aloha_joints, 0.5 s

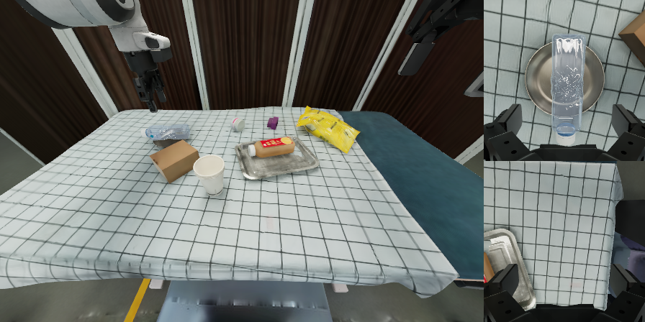R joints 0 -41 1 -154 1 112 45, 323 -243 301, -2 0 -100, -100 -1 2, 85. L joints 8 22 -3 -110 1 131 43, 617 301 147, -2 -1 -100, -99 -10 2, 85. Camera 105 -11 357, 74 4 -67, 4 -100 -2
[0.131, 0.381, -0.057, -1.918, 0.025, 2.282, 0.750, 1.00, 0.001, -0.712, 0.011, -2.684, 0.009, 1.947, 0.785, 1.00]

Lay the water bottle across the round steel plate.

[0.131, 0.374, -0.056, -1.931, 0.024, 2.288, 0.751, 1.00, 0.001, -0.712, 0.011, -2.684, 0.009, 1.947, 0.785, 1.00]
